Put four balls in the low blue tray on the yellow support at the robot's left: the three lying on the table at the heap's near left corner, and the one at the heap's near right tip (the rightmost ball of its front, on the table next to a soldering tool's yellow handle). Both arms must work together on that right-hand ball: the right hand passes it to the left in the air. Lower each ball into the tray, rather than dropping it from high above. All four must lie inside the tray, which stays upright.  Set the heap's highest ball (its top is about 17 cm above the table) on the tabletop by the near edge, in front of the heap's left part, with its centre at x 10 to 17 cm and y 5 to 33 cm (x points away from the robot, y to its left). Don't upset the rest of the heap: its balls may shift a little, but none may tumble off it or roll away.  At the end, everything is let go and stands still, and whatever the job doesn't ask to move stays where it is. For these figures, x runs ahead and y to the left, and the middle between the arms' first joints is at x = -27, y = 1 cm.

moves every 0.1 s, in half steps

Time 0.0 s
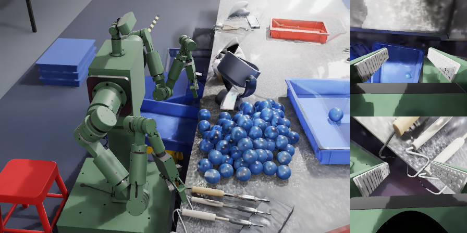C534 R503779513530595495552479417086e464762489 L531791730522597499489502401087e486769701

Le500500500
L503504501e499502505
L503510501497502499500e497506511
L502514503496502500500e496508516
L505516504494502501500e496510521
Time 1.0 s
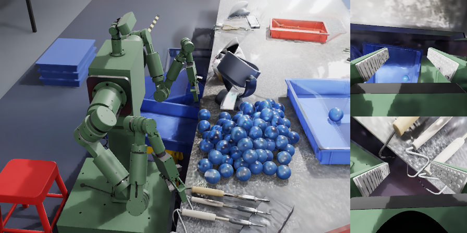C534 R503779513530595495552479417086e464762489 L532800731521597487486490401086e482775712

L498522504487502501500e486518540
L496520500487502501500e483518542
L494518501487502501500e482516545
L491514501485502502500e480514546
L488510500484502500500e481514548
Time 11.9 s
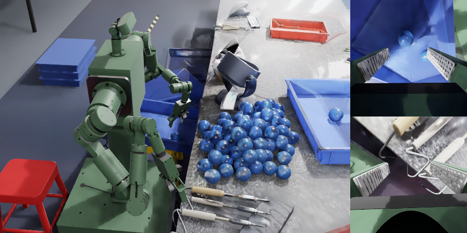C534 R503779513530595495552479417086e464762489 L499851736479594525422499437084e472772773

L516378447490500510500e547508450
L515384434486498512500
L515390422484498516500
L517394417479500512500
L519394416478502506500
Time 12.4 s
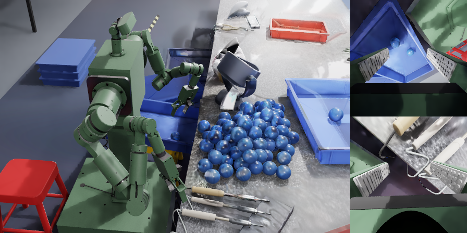C534 R503779513530595495552479417086e464762489 L502817716466593511424479438084e489772754

L518392418476504498500
L520392419472506491500e561464465
L522396418470506485500e563452482
L528398420473506481500
L537412407478504482500
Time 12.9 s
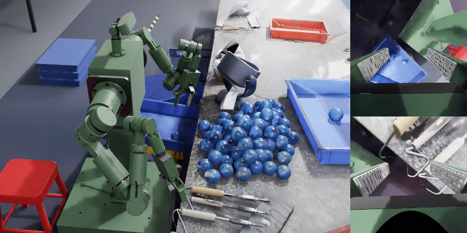C534 R503779513530595495552479417086e464762489 L507791696475596490419473447084e502764743

L543426397482500485500e561440458
L546438391489496488500e558436457
L553446391492494491500
L553450387493494492500
L553454387495492491500
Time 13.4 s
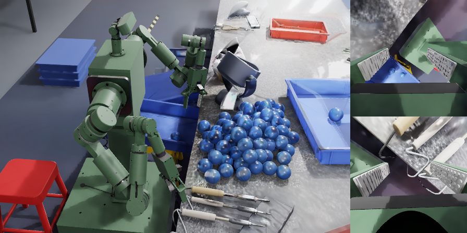C534 R503779513530595495552479417086e464762489 L520775667485597479419476446084e516749727

L554458386496492493500
L554460386497492495500
L547468401498492497500
L541474414499494498500
L529482442499496498500
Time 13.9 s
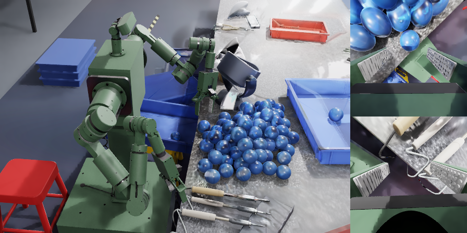C534 R503779513530595495552479417086e464762489 L534766639491596475423477441084e520733709

L517488465
L506494483
L501498495e496502489
Le495506491
hold
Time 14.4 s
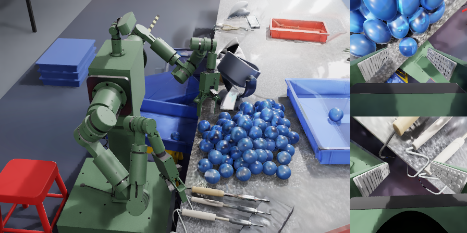C534 R503779513530595495552479417086e464762489 L536765634492596475423478440084e520731706

hold
hold
L499514498
L497526495
L493546488
L493562483
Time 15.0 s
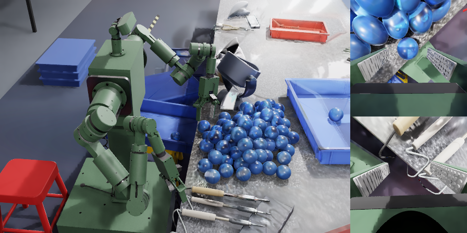C534 R503779513530595495552479417086e464762489 L535772632492596475423478440084e518735706

L495554487
L495542491
L496530493
L497522495
L499512498
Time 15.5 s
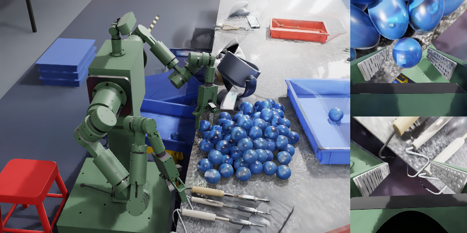C534 R503779513530595495552479417086e464762489 L534781630492596475423478440084e516740707

hold
hold
hold
L500500500500498500494
L500502500500498500494
L500504500500500500494
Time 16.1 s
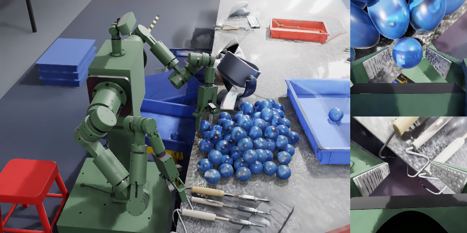C534 R503779513530595495552479417086e464762489 L534781630492596475423478440078e516740707

L502504499500500500487
L501498502500500500487
L501492502500500500487
L501482506500500500487
L500472512500500500487
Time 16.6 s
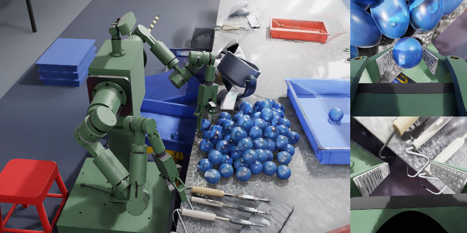C534 R503779513530595495552479417086e464762489 L534779631492596475423478441060e517740708

L494458533500500500487
L488448555500502500487
L471462586500506500487
L457480610501508502494
L450504618501510502494
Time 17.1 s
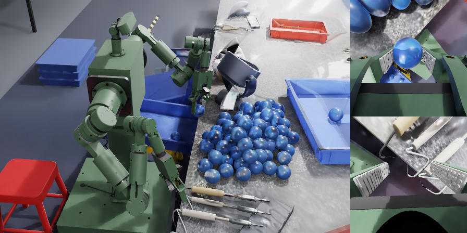C534 R503779513530595495552479417086e464762489 L526770653489597476420478445056e517743717

L448520618501510502494
L445532617503508505504
L447540616504506507500
L450552614507504508500
L452560610510504510500
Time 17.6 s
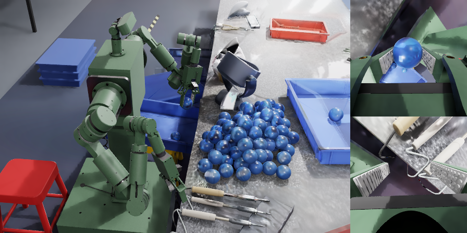C534 R503779513530595495552479417086e464762489 L512781684482597482417475450056e509757736

L457574603516500516500e460530599
L463586597523496519500e459522602
L471598595527494519500
L474606584529492518500
L471604586528494512500
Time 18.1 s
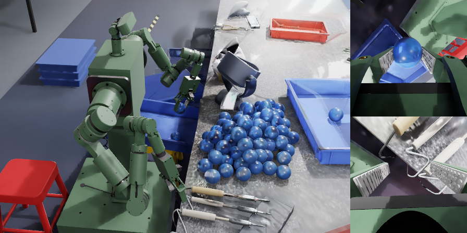C534 R503779513530595495552479417086e464762489 L504806709468595502423475442057e497765757

L468598590526496506500
L464592594522496499500
L461590596518498495500
L457588598516500491500
L456584601515500487500
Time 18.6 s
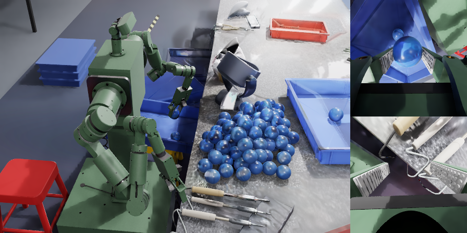C534 R503779513530595495552479417086e464762489 L495830734473595518423490437057e478767776

L457592594512500489500
L458600584510502490500
L463610572509502492500
L466616561507500496500
L473606545505500497500
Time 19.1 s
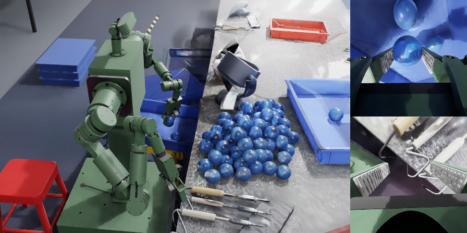C534 R503779513530595495552479417086e464762489 L488856751481595524422500437057e460763789

L479596533e461514492
L486574520502500499500e472516488
L490552510
L494534506
L498524504
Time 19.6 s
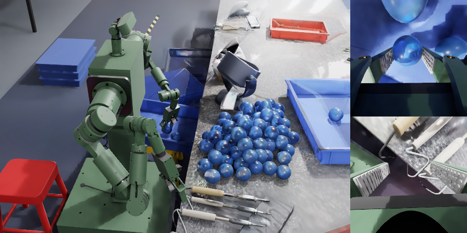C534 R503779513530595495552479417086e464762489 L485875757482595526422502437057e455766787

L498512501
hold
hold
hold
L502494499500500500528
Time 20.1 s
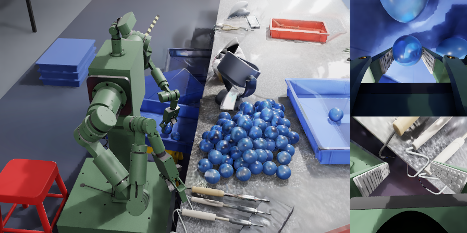C534 R503779513530595495552479417086e464762489 L484876757482595526422502438057e455766787

L502490499500500500528
L502480496500500500522
L501468495500500500506
L507440489
L512416481
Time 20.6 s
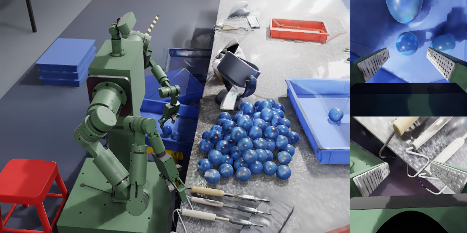C534 R503779513530595495552479417086e464762489 L485867755481595526422502438084e456765789

L521394465497498502500
L525378451494498506500
L532382435492500507500
L539390423491498508500e569530435
L545400410488498511500e582532414
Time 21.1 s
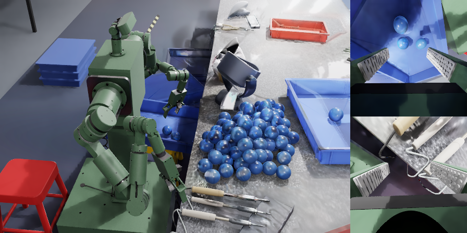C534 R503779513530595495552479417086e464762489 L492834739473594521423492437084e471768779

L546408400486498512500
L547410397485500511500
L546410395482500508500
L542406400478502501500
L538400405477504497500
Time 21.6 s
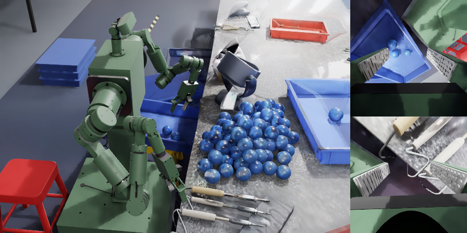C534 R503779513530595495552479417086e464762489 L502809712466594505424476440084e493768756

L532396410473506490500
L529392414468508481500e561454474
L545402414472512475500e567440485
L565412417476516470500
L580424415480518470500
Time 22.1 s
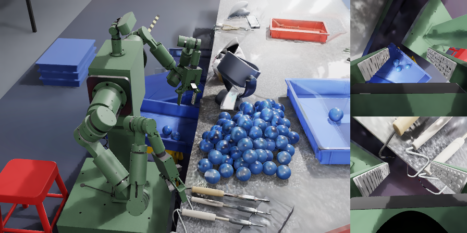C534 R503779513530595495552479417086e464762489 L515784689485598484413479455084e509757745

L591436413485518470500
L597444417489518469500
L601450419491520468500
L606456419494520469500
L607460420496518470500
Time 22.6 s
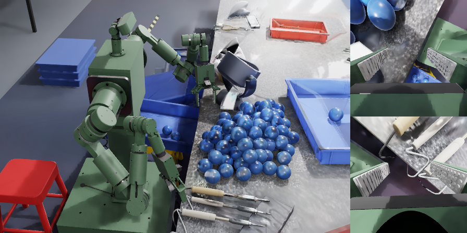C534 R503779513530595495552479417086e464762489 L543770666509596475403503474084e519743734

L594464430497516471500
L581470440499514475500
L558482460502510483500
L537488476501506490500
L516494488
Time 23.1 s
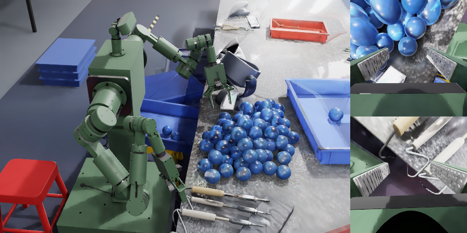C534 R503779513530595495552479417086e464762489 L559765654523594474403519484084e523734729

L503498498
hold
hold
L502512496
L505526493
L509546488
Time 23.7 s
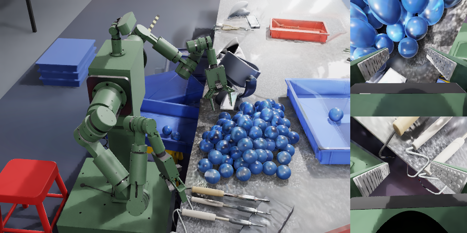C534 R503779513530595495552479417086e464762489 L560767653523594473403519484084e523735729

L513562486
L509554488
L508542491
L506528494
L502520496e490520490
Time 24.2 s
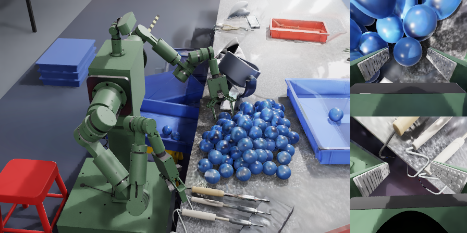C534 R503779513530595495552479417086e464762489 L562780650523594474403519484084e520741729

L502512496e491514489
L499504498
hold
hold
L502502499500500500494
L502504499500500500494
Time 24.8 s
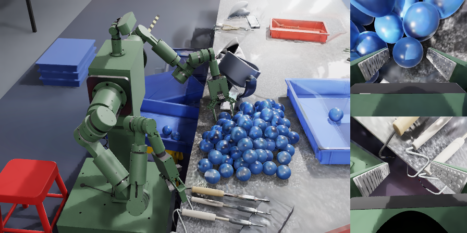C534 R503779513530595495552479417086e464762489 L563781650523594473403519484084e519743728

L502506499500500500494
L502506499500500500487
L498498501500500500487
L497492502500500500487
L494480506500498500487e499500491
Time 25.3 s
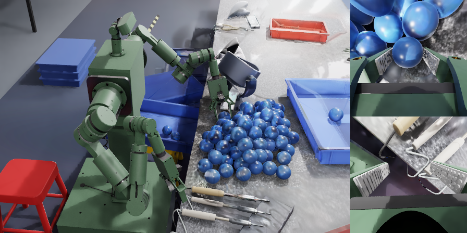C534 R503779513530595495552479417086e464762489 L562780650523594474403519483062e519743728

L490472510500498500494e501498490
L465458527500496507487
L443448546500494512487
L419464565499488519494
L399484577499484526487
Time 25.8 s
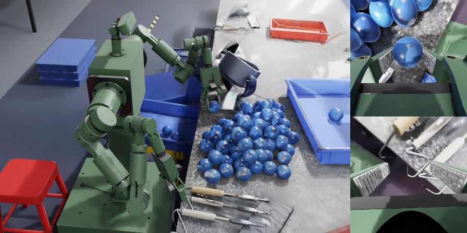C534 R503779513530595495552479417086e464762489 L547771663513596475403507476057e519744729

L391506579500482528494
L391522579501480530494
L393536580505480532494
L397546582507482533504
L407560583513482531500
